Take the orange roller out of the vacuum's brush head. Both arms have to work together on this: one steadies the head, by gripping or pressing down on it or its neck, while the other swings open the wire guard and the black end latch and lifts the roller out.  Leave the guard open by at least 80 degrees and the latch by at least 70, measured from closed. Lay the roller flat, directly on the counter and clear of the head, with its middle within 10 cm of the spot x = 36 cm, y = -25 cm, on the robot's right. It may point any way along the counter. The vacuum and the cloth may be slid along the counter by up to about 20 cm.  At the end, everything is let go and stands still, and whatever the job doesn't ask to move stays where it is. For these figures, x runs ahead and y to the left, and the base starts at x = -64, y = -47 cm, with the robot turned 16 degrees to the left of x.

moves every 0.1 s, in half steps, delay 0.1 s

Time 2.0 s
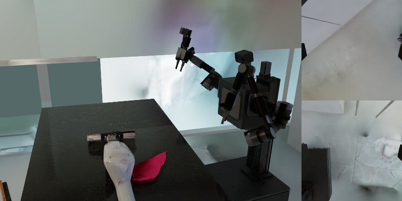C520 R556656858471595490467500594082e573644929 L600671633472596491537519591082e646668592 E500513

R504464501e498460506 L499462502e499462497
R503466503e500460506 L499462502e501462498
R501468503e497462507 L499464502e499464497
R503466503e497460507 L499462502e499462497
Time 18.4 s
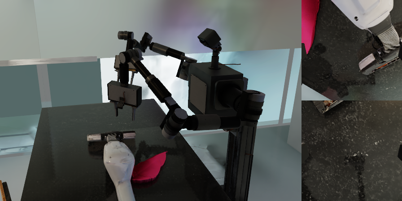C520 R459642693490589456404503528082e483607807 L469650591498599517405492531082e529622530 E500540

R465552414498470501500 L456550548510464492500
R470558426498478501500 L456550548510464494500
R473560431498480499500 L456552548510464494500
R472560433498480499500 L456552548510464492500
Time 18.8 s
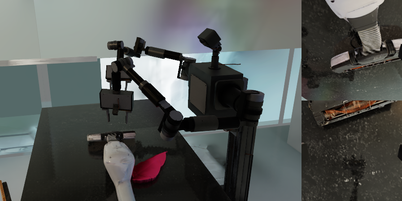C520 R451653676497588453400502509082e475614793 L459660601496597523400496503082e525627537 E500540

R473560431498480501500 L456550548510466492500
R473560431498480501500 L456550548510466492500
R472558433498480499500 L476530529505480495500
R472558433498480499500 L495510509
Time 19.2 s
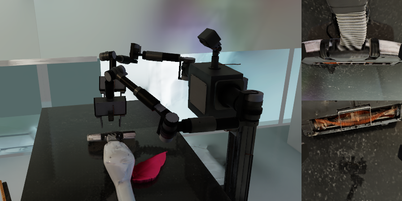C520 R445665662504587451400501494082e470622780 L451670609495596529402501480082e523632543 E500540

R473560431498480501500 L501500502
R475560431498480501500
R488534460498488499500
R499508487
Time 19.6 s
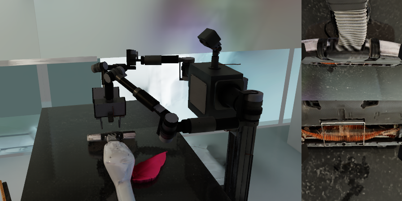C520 R440677650509587451402500481082e468628768 L451670609495596529402501480082e523632544 E500540

hold
hold
hold
L497526510500500500492
L494554521500500500492
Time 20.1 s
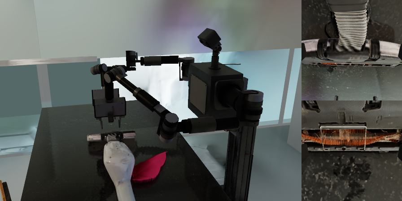C520 R440677649510587451402500481082e468629766 L450671610495596529402500480077e523634544 E500540

L497568526
L497568526
L499554520
L500542515
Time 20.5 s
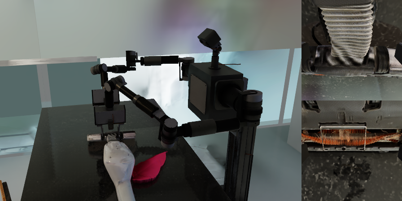C520 R440677649510587451402500481082e468629766 L450685615495596528402501480075e523640546 E500540

L499536512
L499536510
L500520506500502500464
L499506502500502500464
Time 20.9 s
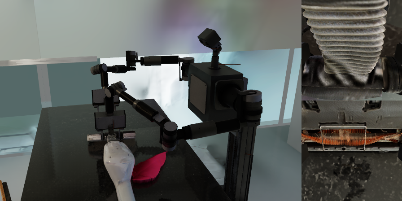C520 R440677649510587451402500481082e468629766 L450691617496596529402501480052e523644547 E500540

L502500501500500500487
L500500500500500500492
L500500500500500500492
L499500502500500500492
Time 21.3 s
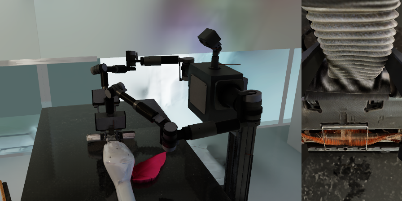C520 R440677649510587451402500481082e468629766 L450691617496596529402501480048e523645546 E500540

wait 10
R521508499504504501500 L524498502500504500490
R542516499508506500500 L550498507500508500490
R550518499510504501500 L558500507500508500490
R550516499510504503500 L558500507500508500490
R550516499510504503500 L558500507500508500490
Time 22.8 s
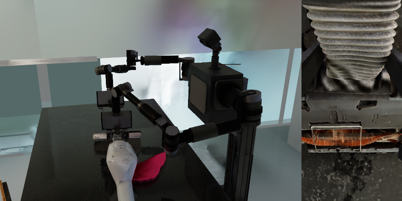C520 R449680650507590456401500485082e468628767 L461691619497596528401501487047e525648542 E500540

R550516499510504503500 L556500507500508500490
R551518497508504500500 L532500502
R551518497508504500500 L508500500
R550516499510506503500
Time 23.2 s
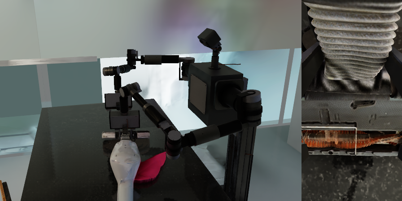C520 R460684649505592462401501489082e468626765 L468691620498596528400501491047e527650539 E500540

R550516499510504503500
R529510499
R508502500
hold
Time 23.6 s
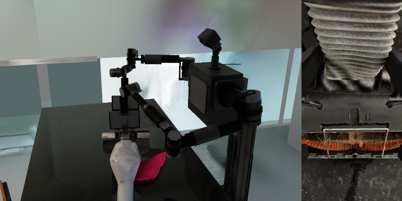C520 R467686649503594466400500490082e468625763 L468691620498596528400501491047e527650539 E500540

hold
R499516496
R498532491
R498536491
R500536492
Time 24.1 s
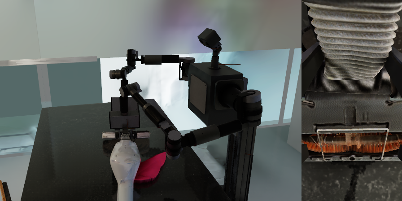C520 R466690648503594466400499491082e468626762 L468691620498596528400501491047e527650539 E500540

R502520494
R502506499
hold
hold
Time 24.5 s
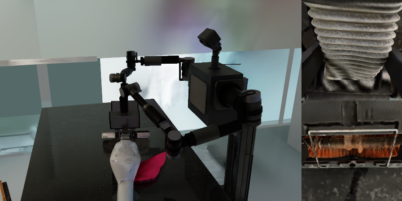C520 R466693647503594466400500491082e468628761 L468691620498596528400501491047e527650539 E500540

R501506496
R503514495
R503510497501500498488
R502504499501500498488
R500500500500500500492
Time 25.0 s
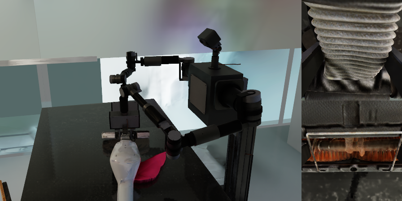C520 R466695647503594466400500490078e468629761 L468691620498596528400501490047e527650539 E500540

R500500500500500500492
R500500500500500500492
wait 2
R499496502480502499490
R501492504458502495490
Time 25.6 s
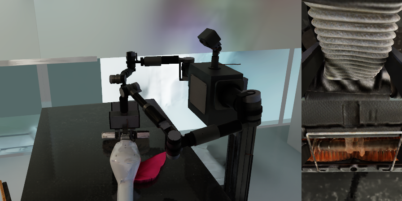C520 R466695646503592460400499491078e469632766 L468691619498596528400501491047e527650539 E500540

R499494512452500493490
R498496514453500496490
R498496514453500496490
R498496514452500493490
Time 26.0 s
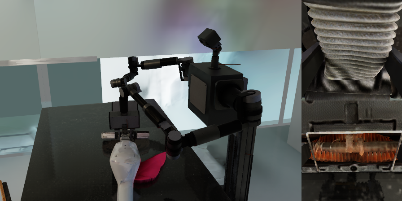C520 R466693647506571430400499491078e474647787 L468691619498596528400501491047e527650538 E500540

R498500516452500493490
R498502516452502493490
R499504510474502495514
R500506506496502499505
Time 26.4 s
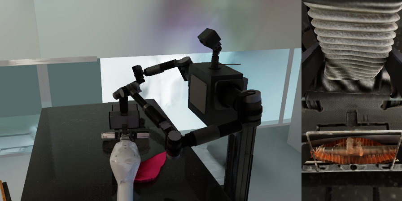C520 R466692649508547412400501491080e482662800 L468691620498596528400501490047e527650538 E500540

hold
hold
hold
hold
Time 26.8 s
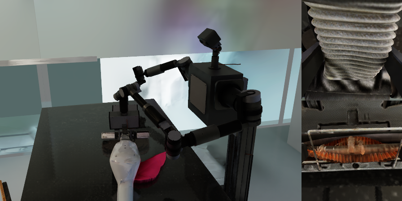C520 R466693650508547412400500491083e483662802 L468691620498596528401501490047e527650539 E500540

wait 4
R498492514
R497484528
R452482516520500501460
R411484499543500503460
R396472485548500506475
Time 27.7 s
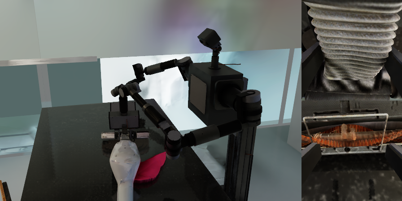C520 R457691654508561421400502491047e479654796 L468691620498596528401501490047e527650539 E500540

R399472484549498509486
R424484474550498507494
R452494463548500506500
R463500459548500506500
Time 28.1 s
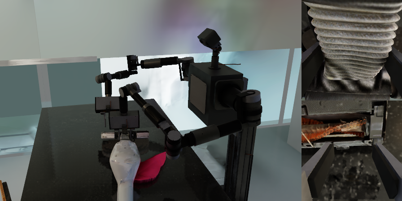C520 R440689650505586449400501491034e470636771 L468691620498596528401501490047e527650539 E500540

R465500460550500507500
R482498473528498503500
R500494485506498502500
hold
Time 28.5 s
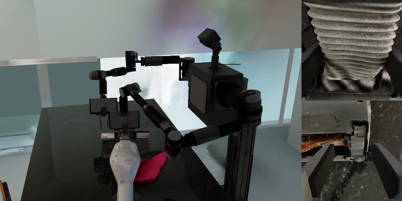C520 R436689644503595469400500490034e469626749 L468691620498596529400501490047e527650538 E500540

hold
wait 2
R497512495
R494524490500498500500
R495528488
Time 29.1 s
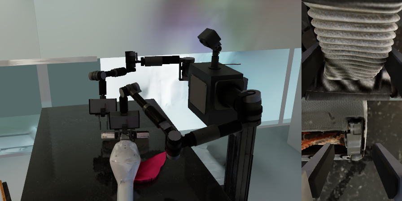C520 R435691644503595469400500491034e469627748 L468691620498596529400501490047e527650538 E500540

R495528486500496500500
R498516493500496500495
R501504498500500500495
R500500500500500500489
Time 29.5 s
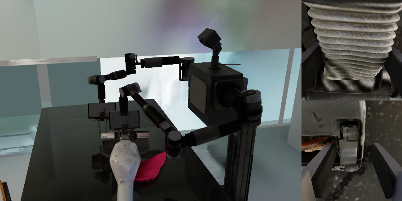C520 R435695642503595469401500489030e469629746 L468691620498596529400501490047e527650538 E500540

R500500500500500500489
R500500500500500500489
R500500500500500500489
R500500500500500500495
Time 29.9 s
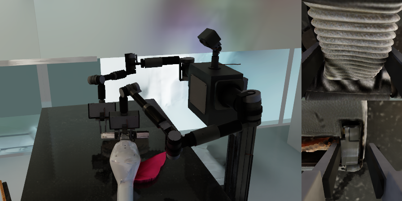C520 R435695642504595469401500489022e469629746 L468691620498596529401501490047e527650538 E500540

R500498500500500500495
R500498500492500500495
R499498502484500498505
R501498504482500497500
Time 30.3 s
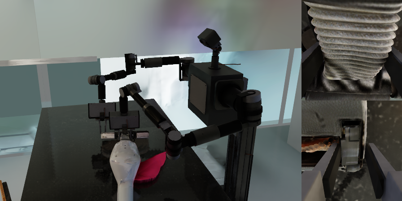C520 R435695642504593464401499489021e469631749 L468691620498596529401501489047e527650538 E500540

R499496504482500497500
R499496504484500498500
R499498504484500498500
R499498504486500498500
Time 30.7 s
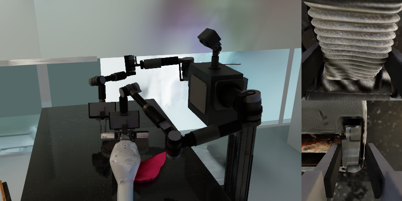C520 R435694642505588453401499488020e468636758 L468691620498596529401501489047e527650538 E500540

R499498504486502496505
R499498504488502497500
R499500504490502497500
R499500502490500497500
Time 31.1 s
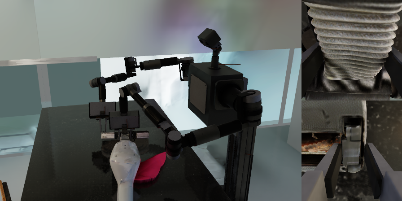C520 R435693643507583445401500488017e469640764 L468691620498596529401501490047e527650538 E500540

R499498502492500500505
R499496504482500499500
R498496506470500496505
R497498512464502495500
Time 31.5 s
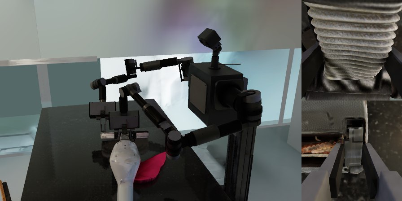C520 R435693643508574434401499487016e470647771 L467691620498596529401501489047e527650538 E500540

R499500512460502494500
R497500512460502494500
R497500512464502495500
R497502510481502495500
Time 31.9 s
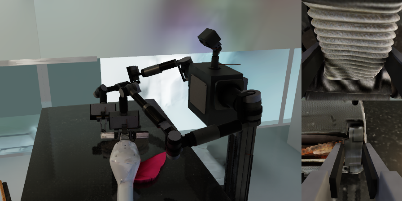C520 R435692644510552415401499488016e475660781 L467691620498596529401501490047e527650538 E500540

R498504506
hold
hold
hold
R500498500500500500522
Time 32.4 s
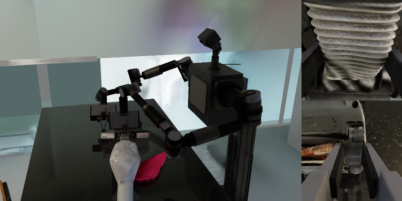C520 R435692645511550414401500488016e477664783 L468691620498596529400501490047e527650538 E500540

R500498500500500500522
R502500501500500500507
hold
R499486512500500500512
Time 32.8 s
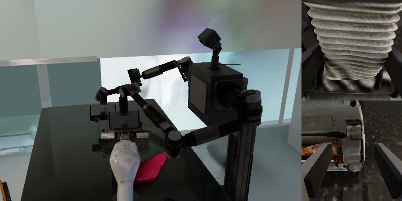C520 R435692645510550414401501489037e476662784 L468691620498596529401501490047e527650538 E500540

R498472524500500500512
R507470519526500505528
R519470507550500507525
R523456500556498509506
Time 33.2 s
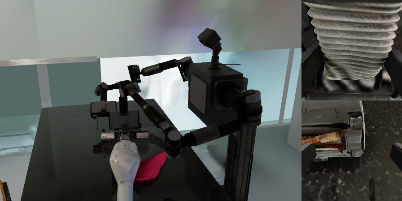C520 R436688650509565425401502490074e474652782 L468691620498596528401501490047e527650539 E500540

R523460500556498508500
R525474478551500509500
R528488458547500508500
R534496451546498506500
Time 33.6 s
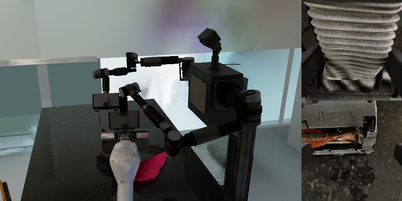C520 R441683647505590456400501490074e469630763 L468691620498596528401501490047e527650539 E500540

R534498451544498505500
R522520464524498504500
R509542480505498503500
R501534513498500499500
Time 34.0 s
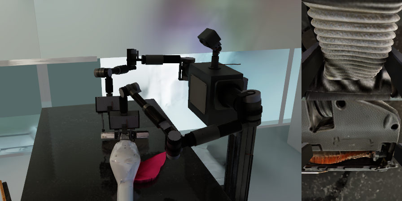C520 R446687639502597474401499488074e470623746 L468691620498596529401501490047e527650538 E500540

R499514527492500498500
R495506536486500498500
R494506540484502498500
R494508538482502497500
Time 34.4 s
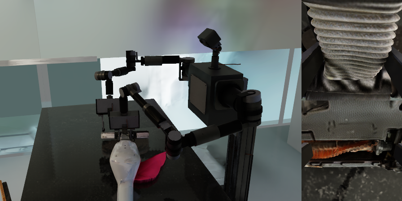C520 R445689645504594465401500489074e468627756 L468691620498596529401501490047e527650538 E500540

R495512536482500497500
R495512534484500498500
R496512530486502498500
R497506518492500498500
